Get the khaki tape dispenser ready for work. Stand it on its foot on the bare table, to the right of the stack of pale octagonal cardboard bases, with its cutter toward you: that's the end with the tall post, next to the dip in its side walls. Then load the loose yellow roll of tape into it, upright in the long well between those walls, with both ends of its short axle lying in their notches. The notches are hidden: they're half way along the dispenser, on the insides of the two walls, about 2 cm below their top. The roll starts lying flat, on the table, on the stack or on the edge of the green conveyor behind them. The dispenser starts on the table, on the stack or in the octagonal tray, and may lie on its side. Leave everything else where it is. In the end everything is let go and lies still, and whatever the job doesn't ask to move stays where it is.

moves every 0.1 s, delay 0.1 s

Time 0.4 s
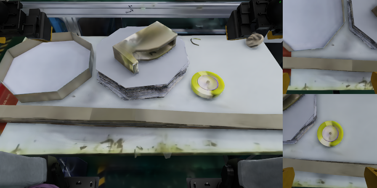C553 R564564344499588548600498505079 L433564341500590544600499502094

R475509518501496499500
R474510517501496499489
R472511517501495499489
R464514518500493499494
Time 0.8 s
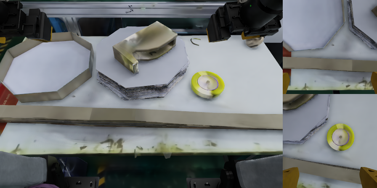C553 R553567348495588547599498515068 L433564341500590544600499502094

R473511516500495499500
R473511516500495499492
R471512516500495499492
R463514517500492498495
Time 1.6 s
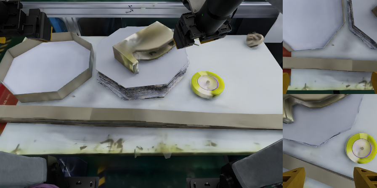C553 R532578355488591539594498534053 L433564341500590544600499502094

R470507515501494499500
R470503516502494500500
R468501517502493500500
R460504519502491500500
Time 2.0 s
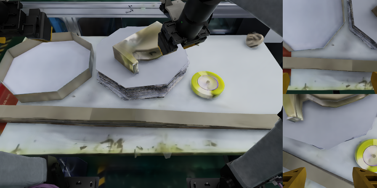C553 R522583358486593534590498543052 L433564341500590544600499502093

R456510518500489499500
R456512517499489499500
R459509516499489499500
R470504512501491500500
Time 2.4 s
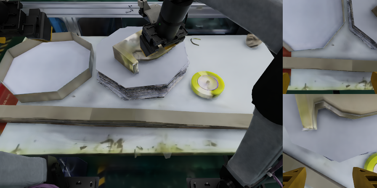C553 R511588362485594530586498551052 L433564342500590544600499502093

R475502510501493500500
R478500509501494501500
R476500511502494501500
R478503508501494500500
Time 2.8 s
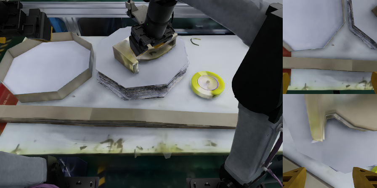C553 R503590365484594529583497556052 L433564342500590544600499502093

R481503507501495500500
R483500507501495501500
R485499507501496501500
R485499507501496501500
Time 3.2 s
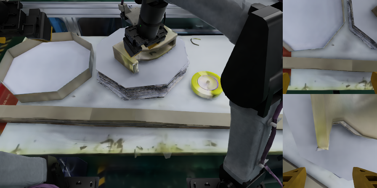C553 R500592366484595528582497558052 L433564342500590544600499502093

R484500505501496501500
R484501504500495501500
R487500503500496501500
R490499502501496501500
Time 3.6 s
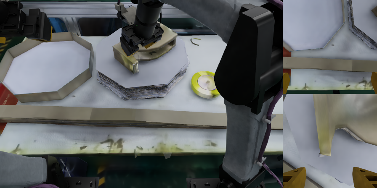C553 R497593368483594528581497559052 L433564342500590544600499502093

R492498500500497501500
R492498500500497501500
R492498500500497501500
R492498500500497501500
R494499499
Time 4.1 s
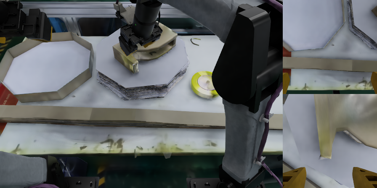C553 R496592369482594529580497560052 L433564342500590544600499502093

R496500499
R498501499
hold
R501501498
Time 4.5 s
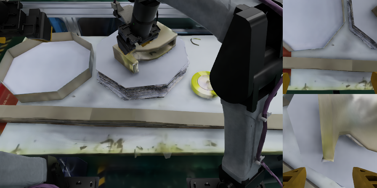C553 R495592369481594529579497561052 L433564342500590544600499502093

R501500498
R501500498
hold
hold
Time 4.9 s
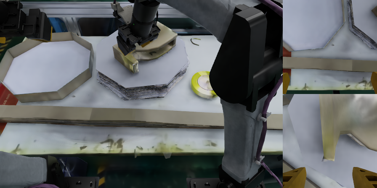C553 R495592369481594528579498561052 L433564342500590544600499502093

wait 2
R495505508504500502500
R489510516507500504500
R489524515506500503500
R491534511503500502500
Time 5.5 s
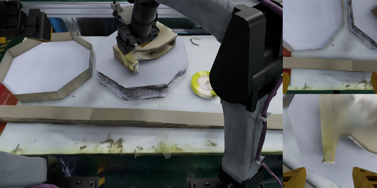C553 R494594370480593529579497561052 L433564342500590544600499502093

R494530507
R493526509
R492523511503501501500
R492523511
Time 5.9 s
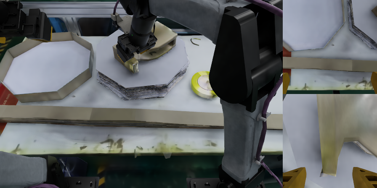C553 R493602371480593530579497562052 L433564342500590544600499502093

R495524508501501500500
R498522505500501499500
R500520503
R500518503499501499500
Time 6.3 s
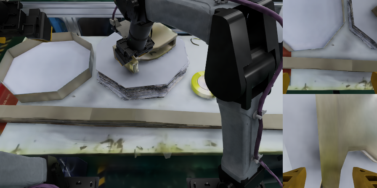C553 R491606372480593529578497562052 L433564342500590544600499502093

R500519502
R500519502
R501517501499501499500
R501514501
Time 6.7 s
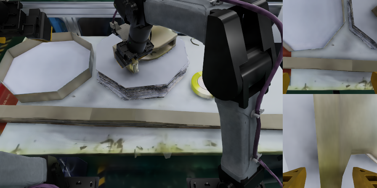C553 R491609372481594528578498562052 L433564342500590544600499502093

R500512501
R500511501
R501510502
R500510501
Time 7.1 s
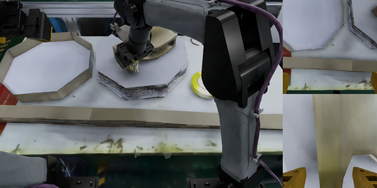C553 R491610372481594528578498562052 L433564342500590544600499502093

R500510501
R501509501
R501506501
R500502502
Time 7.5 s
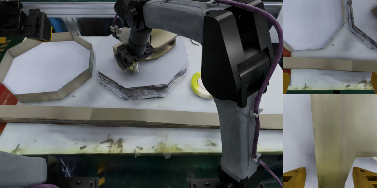C553 R491612372481594527578498562052 L433564342500590544600499502093

hold
hold
hold
hold
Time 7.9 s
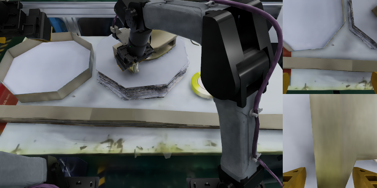C553 R491613372481594528578498562052 L433564342500590544600499502093

R501499500500501500460
R501499500500501500460
R501499500500501500467
R501499500500501500473
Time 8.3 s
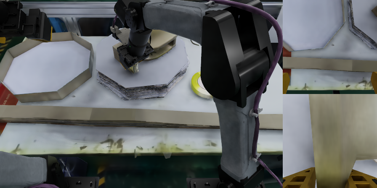C553 R491613372481594528578497562028 L433564342500590544600499502093

R501500500500501500473
R501500500500500500473
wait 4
R504499493495500498490
R508499486491500496490
R507494487489499496490
R506488489489498496490
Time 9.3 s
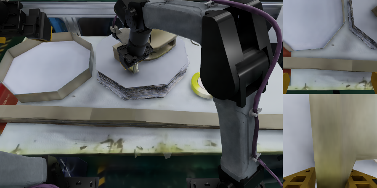C553 R491613372482595527578497562028 L433564342500590544600499502093

R504483493491496498490
R503478497494493500490
R507479495495491501490
R510480493496490502490
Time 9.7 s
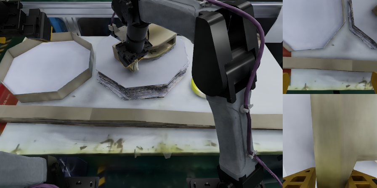C553 R492611372486597521576497565028 L433564342500590544600499502093

R511481492496490503490
R508482494497491504490
R509481495497492505490
R511480495498493505490
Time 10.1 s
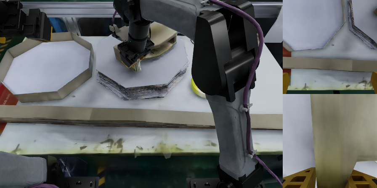C553 R493611372487597519574497567028 L433564342500590544600499502093

R512480495498494505490
R513479495498495505490
R512480495498496505490
R510480495498497506490
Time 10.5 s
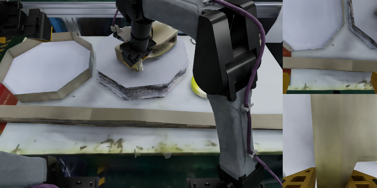C553 R495611371487598517572497570028 L433564342500590544600499502093

R509481496498497506490
R508481496498498506490
R508481496499498506490
R507481496499498506490
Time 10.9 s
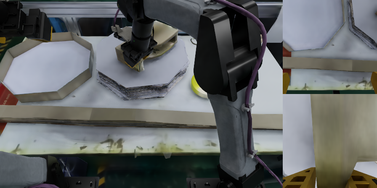C553 R496610371487598517571497570028 L433564342500590544600499502093

R507481496499499506490
R506481496499499506490
R505483496499499506490
R503486497500500504490
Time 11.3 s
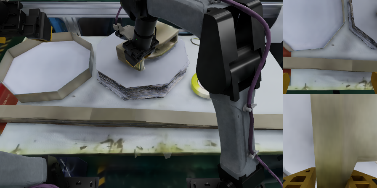C553 R497609371484597515570501571028 L433564342500590544600499502093

R501489498
R500491498
R500492498
R500492498
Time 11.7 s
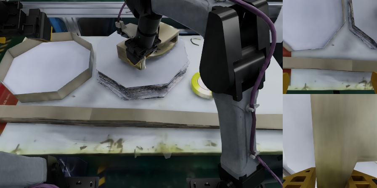C553 R497608371481597514570503572028 L433564342500590544600499502093

R506492494501492498490
R513493490500484497490
R524492489499478495490
R530492488499475495490
R532492489499475495490
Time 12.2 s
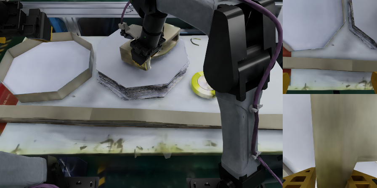C553 R503607369483598511562503578028 L433564342500590544600499502093

R533492490499475496490
R532492493499475495490
R532492494499475495490
R531493496499476494490
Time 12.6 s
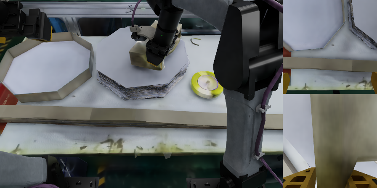C553 R515606367485599504544502590028 L433564342500590544600499502093

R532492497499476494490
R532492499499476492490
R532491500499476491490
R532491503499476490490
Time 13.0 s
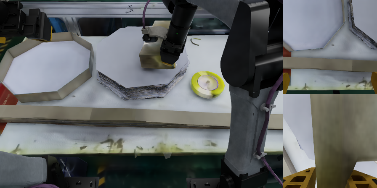C553 R525605367488599500528503596028 L433564342500590544600499502093

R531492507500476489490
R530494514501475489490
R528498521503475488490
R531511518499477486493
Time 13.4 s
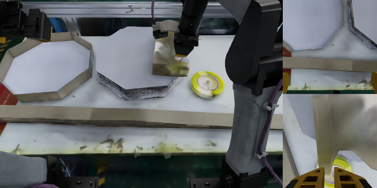C553 R532597368493600504513497599003 L433564342500590544600499502093

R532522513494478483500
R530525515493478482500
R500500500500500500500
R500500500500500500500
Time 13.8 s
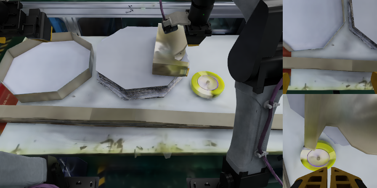C553 R540592372500600510498490599000 L433564342500590544600499502093

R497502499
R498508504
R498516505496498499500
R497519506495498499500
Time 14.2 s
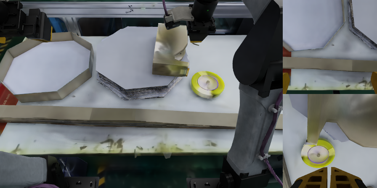C553 R540587370499599514500486599000 L433564342500590544600499502093

R497519506495498499500
R490519506496500507514
R484518507496501515509
R485519503496504520520
R489519498495506522511
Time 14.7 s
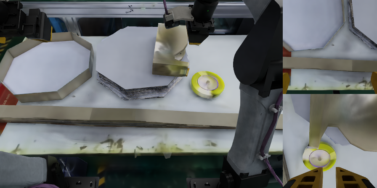C553 R538589370490599511502489599014 L433564342500590544600499502093

R492516495496507522522
R492507495499507523515
R493504496500506518522
R494504498500504512514
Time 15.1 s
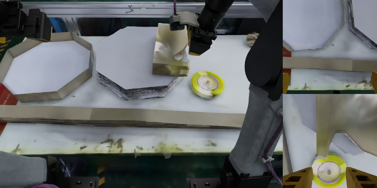C553 R539592366472596508513496599042 L433564342500590544600499502093

R496507500499502508508
R497510499498502506500
R500511498498502505500
R502510497498503504500
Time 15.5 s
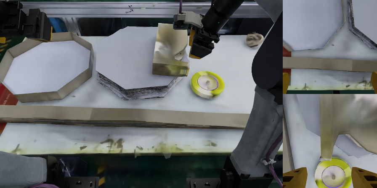C553 R539593365467594507515498599050 L433564342500590544600499502093

R501507499499502503500
R499506501
R497506502
R496507502
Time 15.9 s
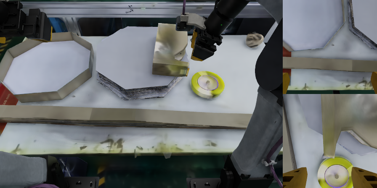C553 R541593364466594507517499598050 L433564342500590544600499502093

R496507502
R497506502
R497505502
R498503502
R498503501
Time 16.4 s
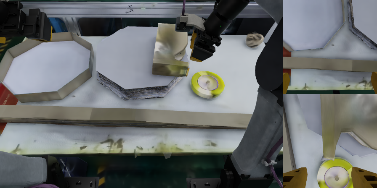C553 R540594364465593507518499598050 L433564342500590544600499502093

R499502500
R499502500
hold
hold
